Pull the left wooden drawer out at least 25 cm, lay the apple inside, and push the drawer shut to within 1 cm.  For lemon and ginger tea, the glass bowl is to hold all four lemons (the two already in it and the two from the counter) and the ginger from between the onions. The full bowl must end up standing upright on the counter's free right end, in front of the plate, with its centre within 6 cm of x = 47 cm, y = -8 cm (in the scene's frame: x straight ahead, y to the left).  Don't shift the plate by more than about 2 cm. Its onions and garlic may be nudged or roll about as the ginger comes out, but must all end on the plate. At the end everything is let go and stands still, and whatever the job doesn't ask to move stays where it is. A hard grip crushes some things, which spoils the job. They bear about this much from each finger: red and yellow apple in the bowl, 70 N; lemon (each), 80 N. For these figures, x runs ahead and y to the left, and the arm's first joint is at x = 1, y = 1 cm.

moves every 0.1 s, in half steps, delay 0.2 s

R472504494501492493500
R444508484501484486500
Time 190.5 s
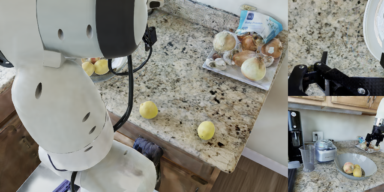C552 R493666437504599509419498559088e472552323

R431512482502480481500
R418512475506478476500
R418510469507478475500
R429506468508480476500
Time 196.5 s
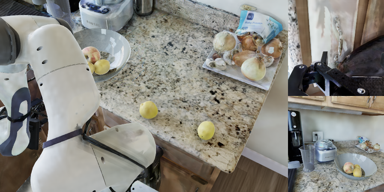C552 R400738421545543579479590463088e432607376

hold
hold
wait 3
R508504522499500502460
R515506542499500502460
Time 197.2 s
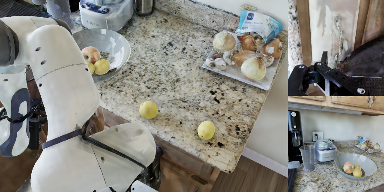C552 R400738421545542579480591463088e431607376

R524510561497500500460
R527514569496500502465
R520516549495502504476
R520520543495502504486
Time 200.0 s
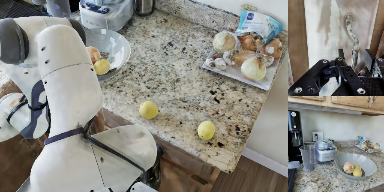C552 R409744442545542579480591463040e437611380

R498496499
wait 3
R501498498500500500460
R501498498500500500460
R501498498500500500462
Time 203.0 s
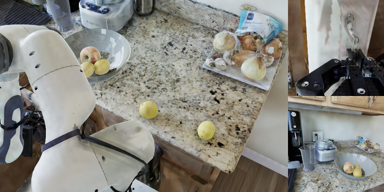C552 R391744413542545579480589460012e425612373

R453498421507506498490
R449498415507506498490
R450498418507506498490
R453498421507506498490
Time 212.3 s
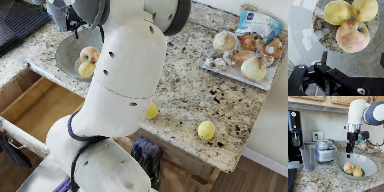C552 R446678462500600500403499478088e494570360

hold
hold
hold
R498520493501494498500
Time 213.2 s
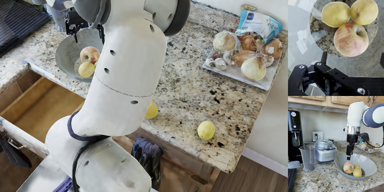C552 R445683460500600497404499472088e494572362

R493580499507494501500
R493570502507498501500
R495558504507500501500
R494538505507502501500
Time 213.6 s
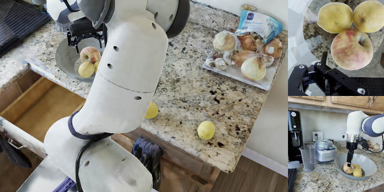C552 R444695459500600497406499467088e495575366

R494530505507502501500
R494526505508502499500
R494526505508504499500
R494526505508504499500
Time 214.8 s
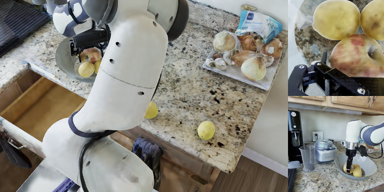C552 R445705458500600496406499466088e495580370

R494506505508504499500
R494506501506502499500
R497504498
hold
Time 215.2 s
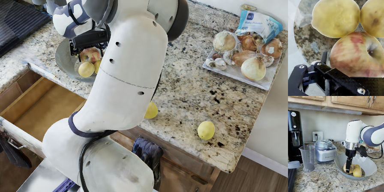C552 R444705459500600499406500467088e495580370

hold
hold
hold
hold
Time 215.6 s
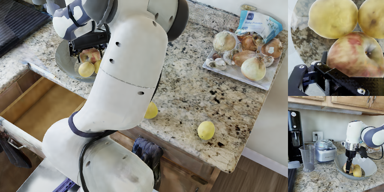C552 R443706459500600500405500468088e495580370

R501498498500500500460
R501498498500500500460
R501498498500500500460
R501498498500500500460
R501498498500500500460
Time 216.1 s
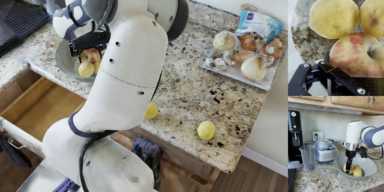C552 R444705459500600500405500468080e495580370

R501498498500500500460
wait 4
R501458498
R501416498
R501378498
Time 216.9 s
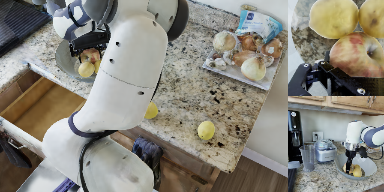C552 R444705459500600500405500468080e495579369

R502352494
R496344482
R486346472496496495490
R469378456495500496490
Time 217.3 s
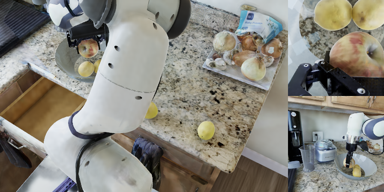C552 R443692460498600501405499470080e495574365

R454406442497506498490
R454436439497508498490
R449464432497512498490
R444480432497514498490
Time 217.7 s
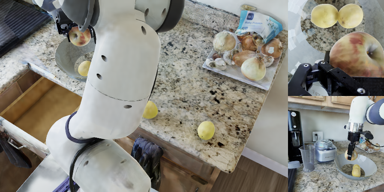C552 R437675456499600501404499471080e489566356

R443488436498516499490
R436494438500516500490
R433496443503516500490
R435496447503516500490
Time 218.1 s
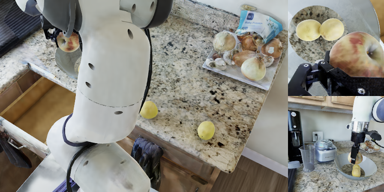C552 R429674445500600499403500477080e484561350

R428496447503516500490
R423496446503516500490
R425494450504514501490
R422496447504516501490
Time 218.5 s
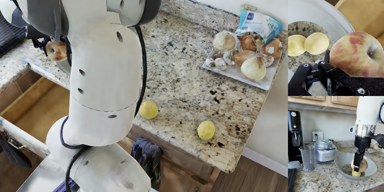C552 R421677436500600498401500485080e479559346

R422498447504516501490
R424498451504516501490
R423510453503516502490
R424520454503518502490
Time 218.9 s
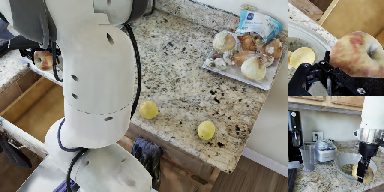C552 R412680427501600498400501493080e474557343

R428524459503516502490
R438542469503516502490
R443554479502516504490
R447560484501516506490
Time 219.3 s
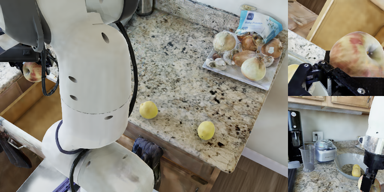C552 R403684418502600499400502502080e471557343

R453546492498512506490
R460542499498510506490
R465536506499508504490
R469534511501506506490
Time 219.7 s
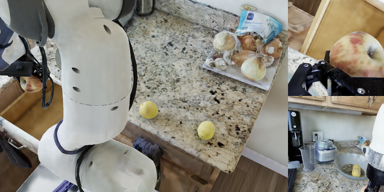C552 R400693414502600500400502510080e471560348

R470530510499504504490
R470524510
R470520510500504503490
R469516511
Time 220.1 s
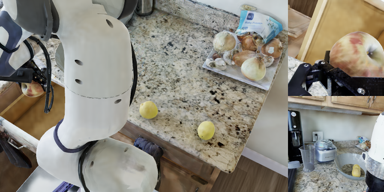C552 R399699413502600500401502513080e471562353

R470514512
R470514512500502503490
R472510514
R472506514
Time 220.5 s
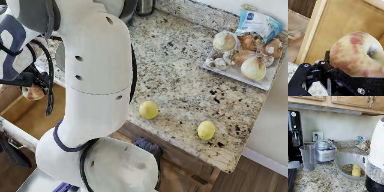C552 R399703413502600500401502515080e471564356

R472500514
R472496516
R472494516
R473494515
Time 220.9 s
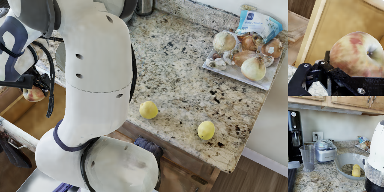C552 R399704412501600499401501516080e471565357

R477496513
R485500506
R495502504
hold
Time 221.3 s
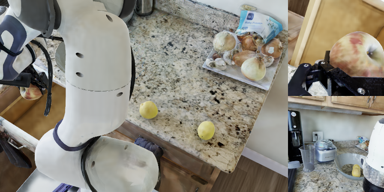C552 R395703414500600500401500516080e470565358

R506500499
R507498498
R507498498
R504498498
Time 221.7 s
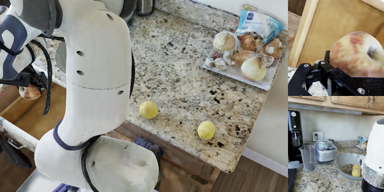C552 R395704415499600500401499516080e470566359

R503496500
R501496498
hold
hold
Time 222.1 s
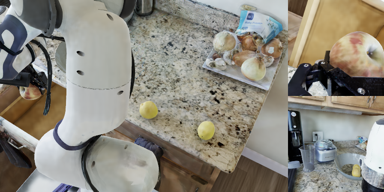C552 R395704415500600499401500516080e470566359

hold
R501526498
R501556498
R501578498
R495600496
R488610499498502506490
R484608501498502509490
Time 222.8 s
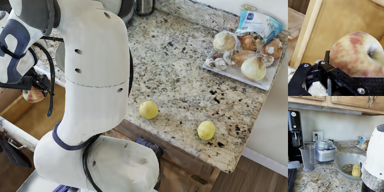C552 R397709414503600501401503515080e469568361

R482610501498502509490
R482610501497502508490
R482606501497502508490
R483600499498502506490
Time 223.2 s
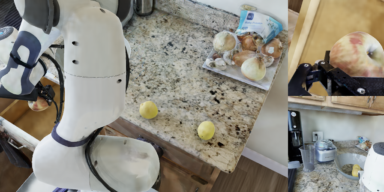C552 R397723414503600501401503515080e466576369

R483590499499500507490
R486580499499500507490
R487564497498500506490
R488556496498502506490
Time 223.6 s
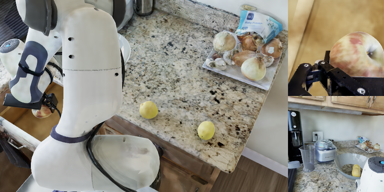C552 R397735415503600500401503515080e463584376

R488548496498502506490
R489544494
R491540493
R492540491
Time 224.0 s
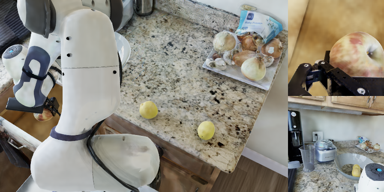C552 R396741415503600500401502516080e461588379

R492538491
R493538489
R493534489
R493528489
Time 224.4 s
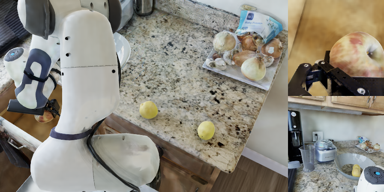C552 R396744416502600500401502516080e460591380

R495522491
R495520491
R496518489
R496516489
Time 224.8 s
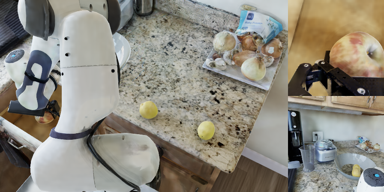C552 R396746416502600500401502516080e459592381

R497512490
R499506494
hold
hold
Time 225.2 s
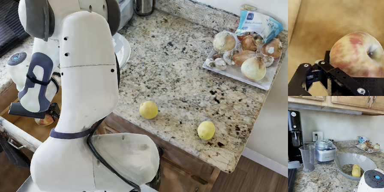C552 R395748414500600499401500516080e459593381

R502496501
R502496501
R502496501
R502496501
R502496501
R502496501
R502496501
R502496501
R502496501501500498514
R501496498501500498508
R501496498501500498508
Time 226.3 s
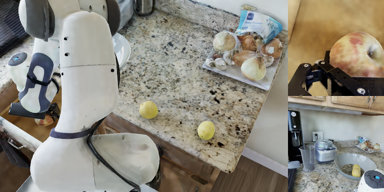C552 R395748414500600499401500516080e459594381

hold
R504462495
R506428492
R507392491
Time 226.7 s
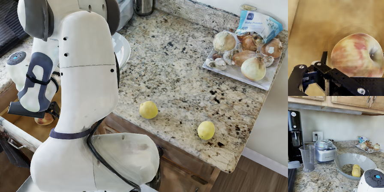C552 R395747415500600501401500516088e459592380

R511370489
R512370471500500497500
R511380453502502494500
R505418425512508491500
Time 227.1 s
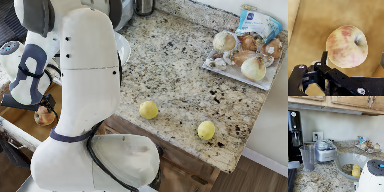C552 R392733416499600502402498518088e461584375

R497448406520514487500
R494472412520516487500
R483486414523518490500
R480490418525520491500
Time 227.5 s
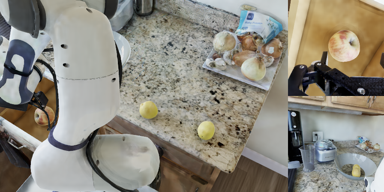C552 R391721408503600509402501522088e460573364

R482496428525518491500
R482496425527520491500
R482496425529520489500
R484496432526520490500
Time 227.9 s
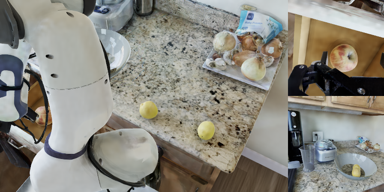C552 R386720395508598520405501531088e451568356

R479500428529520489500
R478502427530522488500
R481506437526518490500
R476524436526518490500
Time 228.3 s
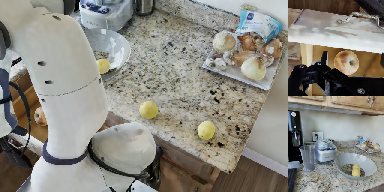C552 R383719383515593533409500541088e444567349

R474544439526518490500
R477548454517516491500
R478574463508510493500
R483594477501506496500
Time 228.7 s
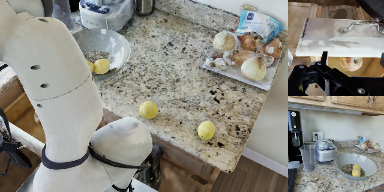C552 R380720373522586545413497549088e437568344

R487600487e431572530
R493612492496502495500e427580529
R491618493496500495500
R487612490495498496500
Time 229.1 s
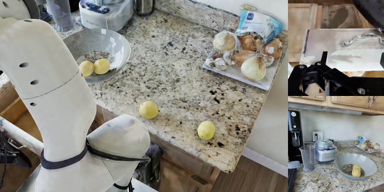C552 R379728369525584548415495552088e429575346

R498610509494500498500
R511604529
R514588531
R527564546
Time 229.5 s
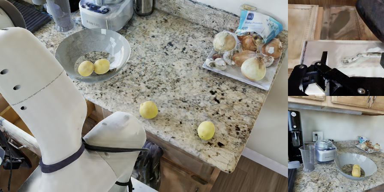C552 R380742371525584548414497550088e419583345

R536546555
R539534558
R553528576e495518519
R564528587497504498500e500518523
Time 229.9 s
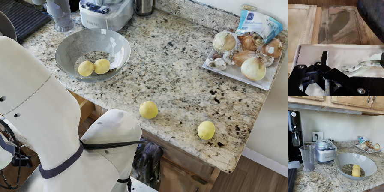C552 R382747377524585548413496550088e416586343

R566526584498504496500
R571524585498502493500
R570524582498500493500
R565524573495498494500
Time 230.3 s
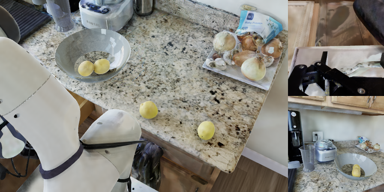C552 R387747388524585547415495552088e416586345

R567526577495498494500
R570526582495498494500e506524538
R567526577493498492500e503526535
R569528584493496492500
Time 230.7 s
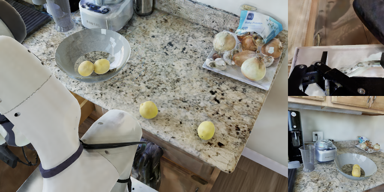C552 R394747398524584548415494553088e418586348

R571528588495496491500
R566530581495496494500
R568530585495496494500
R571530588495496494500
